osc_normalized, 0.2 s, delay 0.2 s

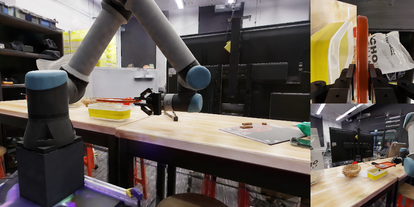R 367 -109 111, 5 100 -3, 0 3 100, 12. Camera -383 -571 211, 89 44 -12, 44 -90 1

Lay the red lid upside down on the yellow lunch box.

[0.019, 0.020, -0.062, -0.006, 0.005, 0.005, 1.00]
